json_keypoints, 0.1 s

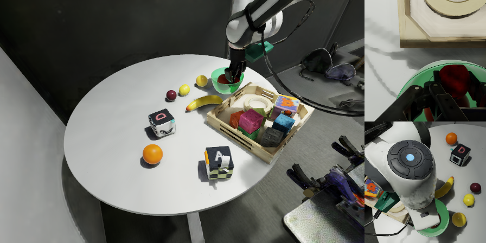R 702 38 68, -1 0 -100, -26 97 0, 39. Camera 164 528 547, 65 -25 -72, -44 -89 -9
{"arm": {"points": [703.0, 38.7, 187.7, 709.5, 10.1, 67.8, 694.4, 66.6, 67.7]}}

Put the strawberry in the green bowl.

{"arm": {"points": [707.1, 39.3, 187.2, 709.1, 29.2, 67.2, 703.8, 48.9, 67.2]}}
